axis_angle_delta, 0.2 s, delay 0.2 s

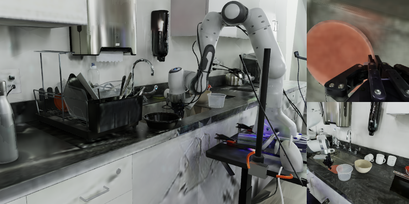R 441 152 -83, 6 -22 -97, -23 95 -23, 4. Camera -403 1349 353, 65 -74 -20, -75 -66 1

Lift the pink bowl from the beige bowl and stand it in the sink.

position: -0.1 -0.1 0.2; rotation: -0.83 0.29 -0.48 0.1; gripper: 0.0
